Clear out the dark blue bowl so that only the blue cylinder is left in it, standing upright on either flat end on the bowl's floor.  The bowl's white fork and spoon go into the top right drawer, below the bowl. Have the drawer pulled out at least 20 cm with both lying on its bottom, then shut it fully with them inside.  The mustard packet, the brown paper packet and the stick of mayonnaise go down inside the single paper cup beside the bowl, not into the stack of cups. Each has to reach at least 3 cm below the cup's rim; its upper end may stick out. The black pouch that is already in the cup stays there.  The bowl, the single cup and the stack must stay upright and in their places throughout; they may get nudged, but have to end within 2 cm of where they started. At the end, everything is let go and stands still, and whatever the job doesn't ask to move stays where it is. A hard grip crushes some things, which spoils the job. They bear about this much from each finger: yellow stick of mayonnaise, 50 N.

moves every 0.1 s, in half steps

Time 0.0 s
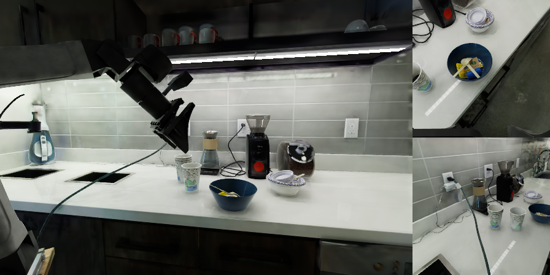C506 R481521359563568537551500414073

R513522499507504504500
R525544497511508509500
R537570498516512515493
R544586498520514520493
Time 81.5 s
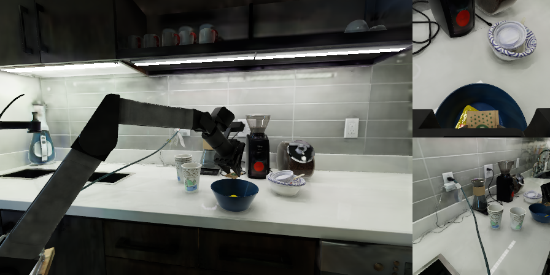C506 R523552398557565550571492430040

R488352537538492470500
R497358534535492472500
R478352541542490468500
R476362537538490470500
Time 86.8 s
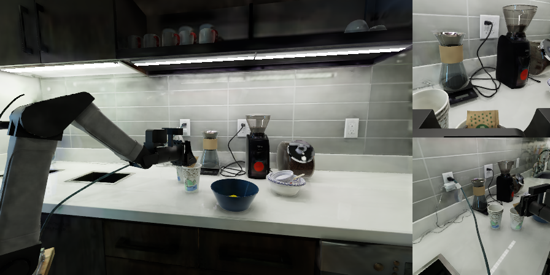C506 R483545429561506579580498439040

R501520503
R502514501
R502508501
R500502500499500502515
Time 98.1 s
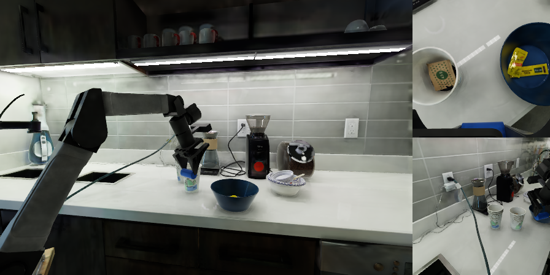C506 R481551401533590530572497430057

R450470530518508490500
R449476531522508488500
R437486531521510490500
R456474531522508488500
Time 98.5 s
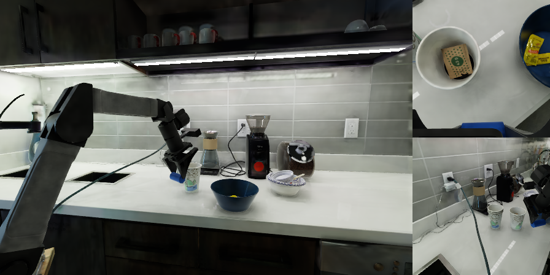C506 R470556403533590530570498429057

R457476541525506487500
R455480540526508486500
R442490539525508487500
R458480535524508489500
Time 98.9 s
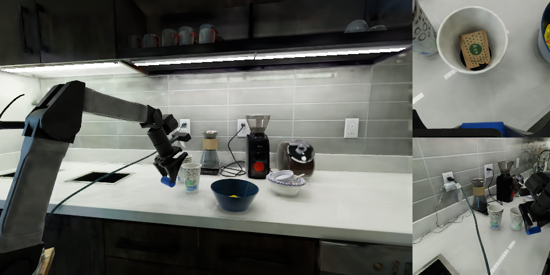C506 R460561406534589532570499428057

R465488537523508491500
R472500537520508491500
R477500528517508492500
R487508525509506497500
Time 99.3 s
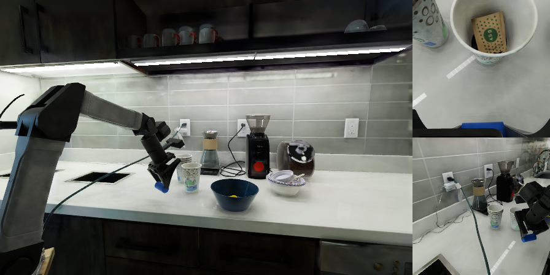C506 R455567408535588532568500427057

R497512527507504497500
R506520523501504498500
R505534518497504501500
R503530514497502501500
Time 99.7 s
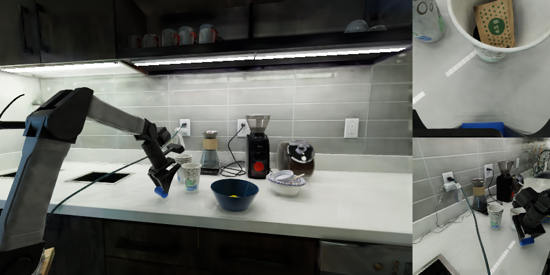C506 R454573409533590528567499426057

R503516514501502498500
R503508514502502497500
R503510514501502498500
R501506513
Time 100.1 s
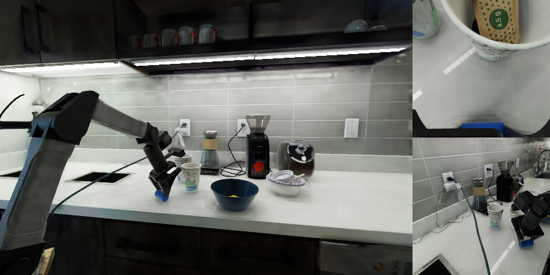C506 R454576409533591527567498426057

R501500513
R501500513502500497517
R501500513502500497517
R501500513504500498512
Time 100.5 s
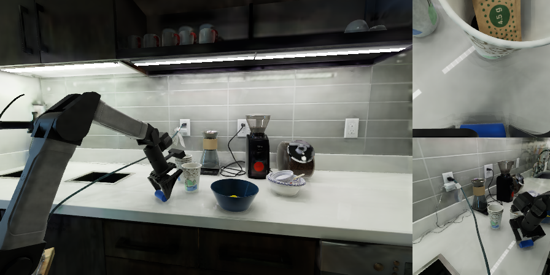C506 R454578409532591525567497426075

R501492513
R501488513507500497500
R501488510
R500464507510500495500
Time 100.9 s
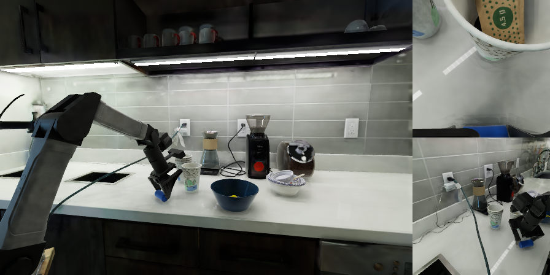C506 R454578410533591526567497426074

R502438504516502494500
R504406500524502489500
R508380498529502485500
R537376483524508485500
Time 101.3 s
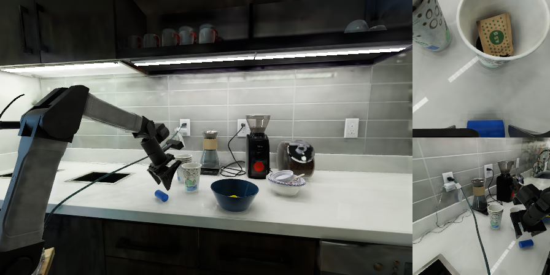C506 R455566411537586535567501425074

R567390470519514486500
R584418459509516489500
R592442445501518491500
R583454442495516492500
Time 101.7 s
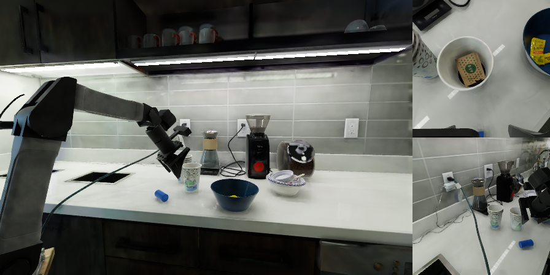C506 R468555408546580537559504419074

R550466459496508495500
R552474460495506497495
R559484457494506498495
R576486452494508498500
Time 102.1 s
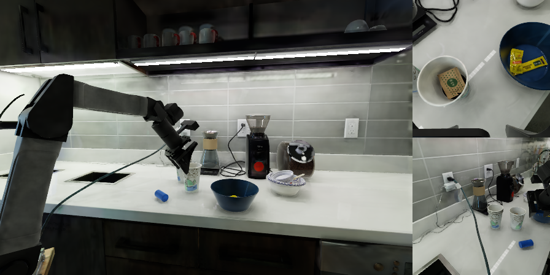C506 R478549403551578535554502416067

R561494461493506500500
R555504462492504502493
R555510462493502503495
R568510458494502501500
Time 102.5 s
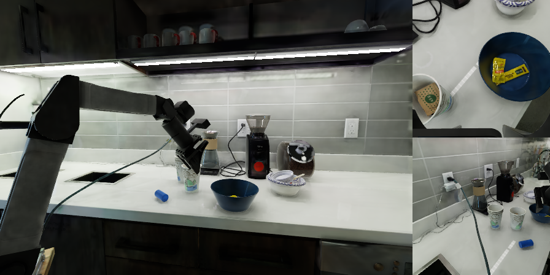C506 R488549398554578531549501413061

R556506465
R557504467497502501490
R551500476497500501495
R551500476498500499500
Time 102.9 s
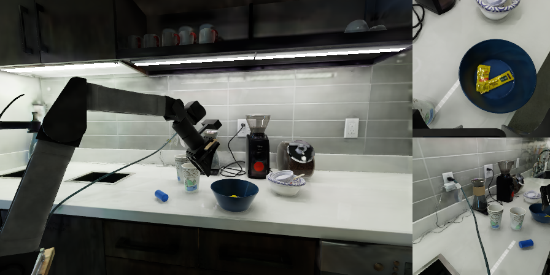C506 R498549393556578528546499411057

R547502475
R538506474496500502494
R526504486499498502495
R518504488499498502495
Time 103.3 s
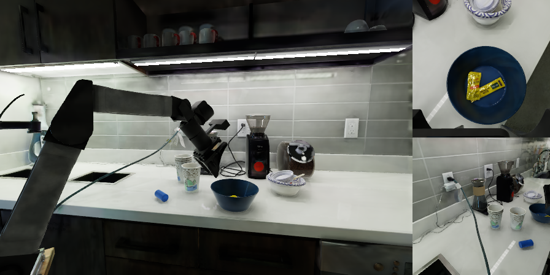C506 R504550390558577527544498410052

R515504488
R519504486
R524504485499500502500
R522504484
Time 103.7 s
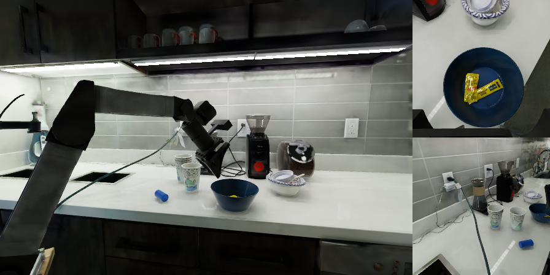C506 R506550389558577526543499410050

R521502485
R516502489
R513502491
R507504493
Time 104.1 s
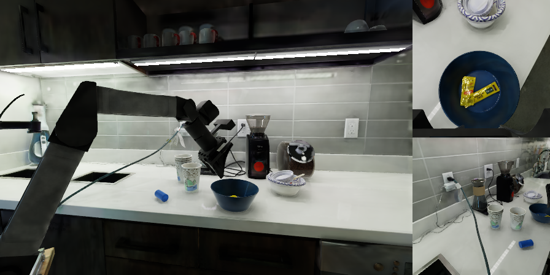C506 R508550388558577526543498410050

R504504493
R503504492
R503504492
R501504491
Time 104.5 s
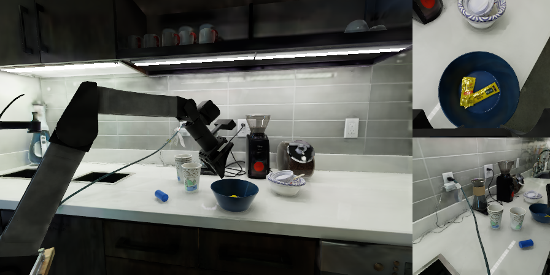C506 R509550388558577527543499410050

R499504494
R498504496
hold
hold
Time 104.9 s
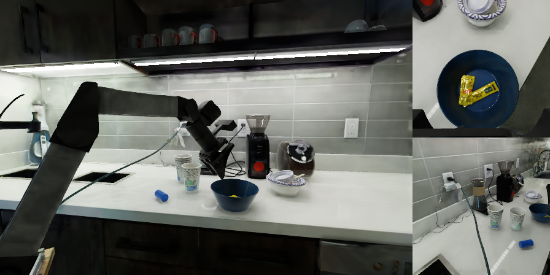C506 R509550387557578527544498410050

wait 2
R514510519503498499500
R529520536506496502500
R545528555511494502495
R552534567515492503495
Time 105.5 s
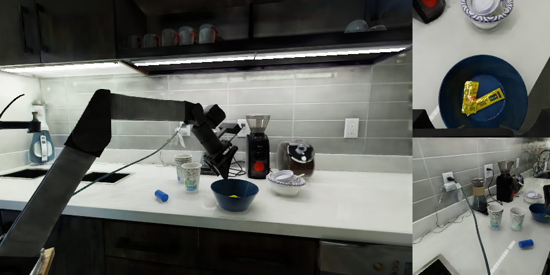C506 R513554393555578529546501411044

R544526557514492500500
R544526557516492501500
R548526559517492499500
R541516550516494498500
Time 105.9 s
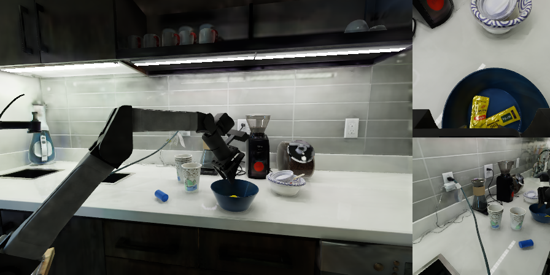C506 R519559400552578535549506413044

R526532533508496503500
R515544521503498507500
R510552514500500507500
R506556506497500508500
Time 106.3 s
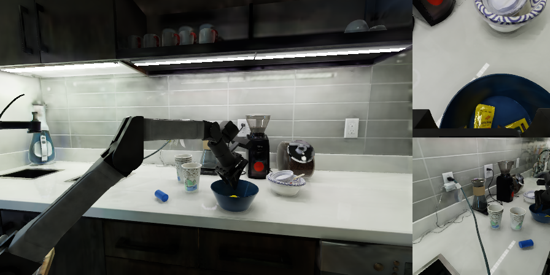C506 R522567404549579537551509414044

R502546504497502508500
R503540502498502506500
R503534502498502506500
R503522502
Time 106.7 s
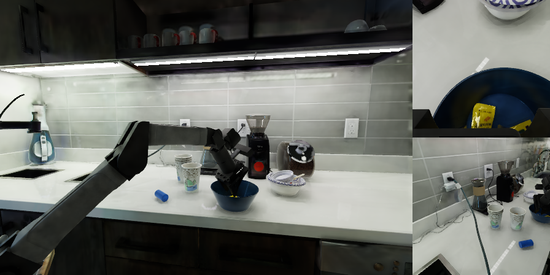C506 R522574404546581536551509414044

R503518502
R502516501499502502500
R502516501
R502522501
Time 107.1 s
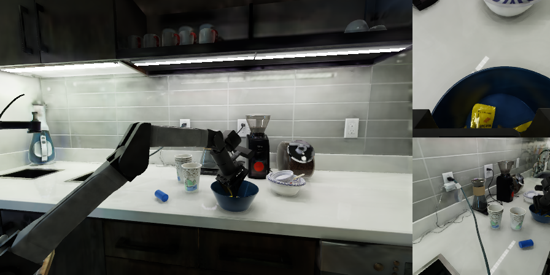C506 R522575404545582535551509414044

R502526501498502503500
R502528501
R502526501
R502516501
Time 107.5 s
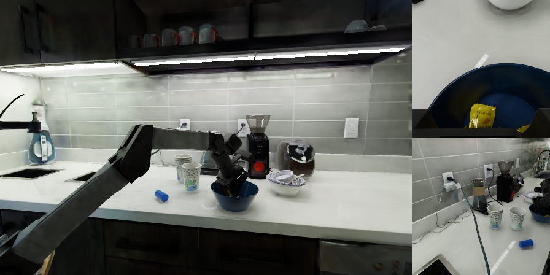C506 R522578404544583534550509414044

R502506501
R502506501
R502506501
R502506501
R502506501
R502506501
R502506501
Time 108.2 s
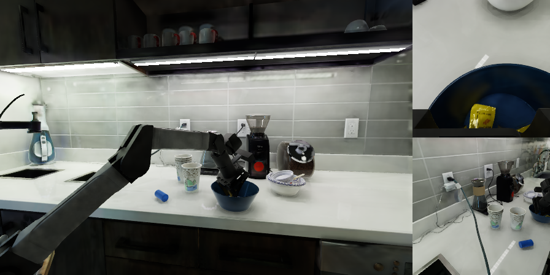C506 R522578404544583535550509414044

R500506500
R498506499
R498506499
R498506499
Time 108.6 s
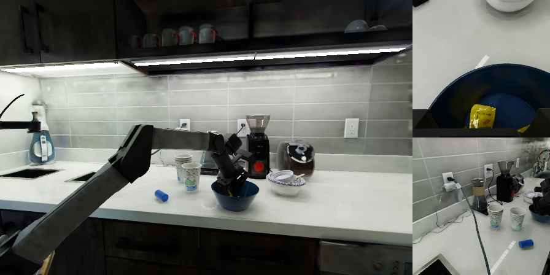C506 R522578405545582535550509414044

R497506498
R497506498
R497508498492494497495
R495510497484488495495
R494508498486488496500
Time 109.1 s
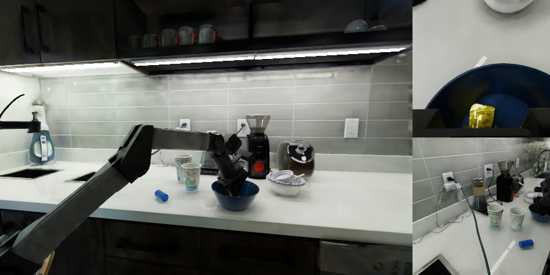C506 R523578404546582534551507414036

R497506498489490498500
R497506498491492499495
R497506498493494500495
R497506498493494500495
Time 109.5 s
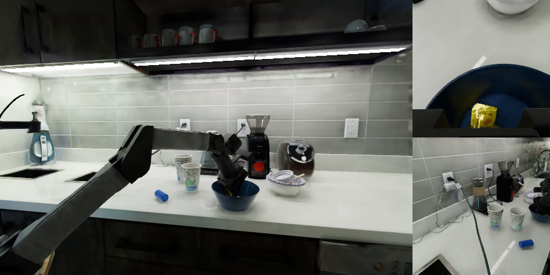C506 R523578404546582533553505415030

R495506497494496501495
R494506498494496501495
R494506498494498501495
R493508496496498502495
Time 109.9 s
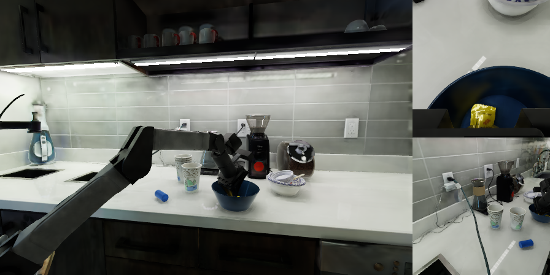C506 R524578404546582533554504416026

R493508496496498502495
R493508496498500503495
R493508496498500503507
R493484496501500498500
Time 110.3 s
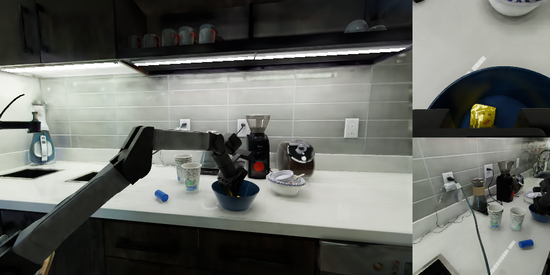C506 R524578404546582533554503416025

R495462497503500495500
R495430497508500491500
R495400497511500486500
R492354497517500478500
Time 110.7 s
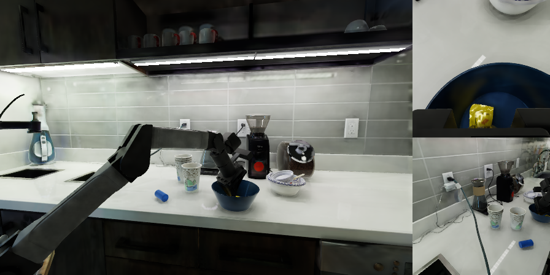C506 R522577403546583532554503416021

R499358502517500478495
R506318509526500467495
R513340513527500470495
R505318518534496462495
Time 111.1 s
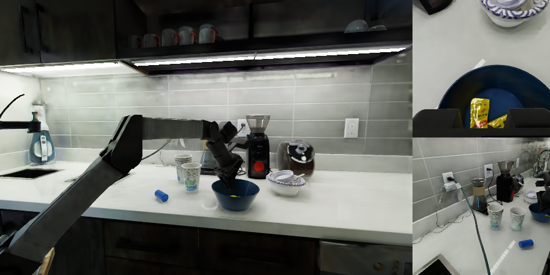C506 R521567402549580534555502416015

R505346518529496466495
R498326522535494461495
R506348528533494464495
R497336531539490458500
